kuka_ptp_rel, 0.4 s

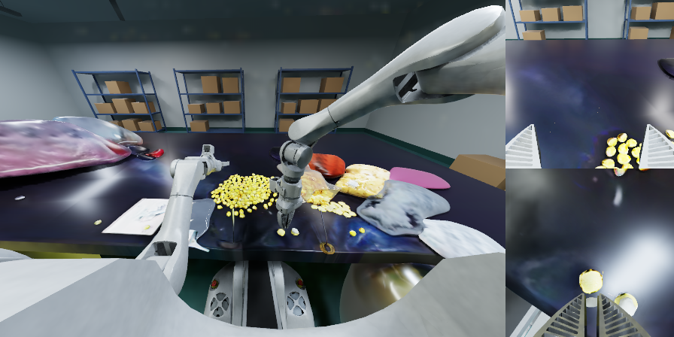R joints 36 -23 -141 -102 150 -46 -26, 172 -113 57, 0 0 -100, 56 -83 0, 12. L joints 63 1 0 -108 0 62 -1, 521 230 189, 92 -1 -40, -1 -100 -1, 119. Base. Camera -244 24 566, 88 -1 -48, -1 -100 -1

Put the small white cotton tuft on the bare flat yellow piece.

R: PTP_REL {A1 -0.30, A2 0.12, A3 0.26, A4 0.03, A5 0.30, A6 0.35, A7 -0.23}
R: GRIP(10.4)
